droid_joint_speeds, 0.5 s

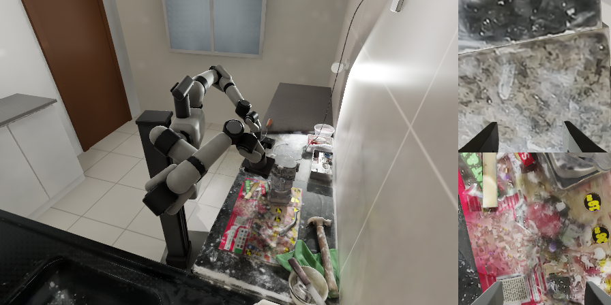R joints 28 99 96 -145 76 75 -69, 358 -180 223, 16 38 -91, 92 -40 -1, 43. L joints -75 75 -80 -144 -8 36 -71, 338 141 105, 0 0 -100, -92 40 0, 35. Torso joints 607. Base. Camera 309 -890 803, -8 82 -56, 100 10 0

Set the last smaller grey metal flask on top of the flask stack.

[0.00, 0.00, 0.01, 0.00, 0.00, 0.00, -0.02, 0.51, 0.00, 0.00, 0.00, 0.00, 0.00, 0.00, 0.00, 0.60, 0.000, 0.000, 0.000, 0.000]
